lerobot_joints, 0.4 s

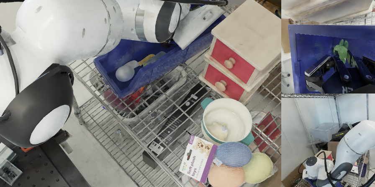R joints 9 67 4 -66 -30 151 -56, 823 151 38, 38 -11 -92, -92 -1 -38, 28. Camera 328 -250 885, 27 36 -89, 79 -61 0
{"j1.pos": 8.9, "j2.pos": 67.2, "j3.pos": 4.1, "j4.pos": -65.9, "j5.pos": -29.6, "j6.pos": 151.3, "j7.pos": -55.7, "grip.pos": 31}

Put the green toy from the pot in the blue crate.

{"j1.pos": 9.5, "j2.pos": 68.3, "j3.pos": 3.5, "j4.pos": -64.4, "j5.pos": -30.6, "j6.pos": 151.2, "j7.pos": -55.2, "grip.pos": 11}
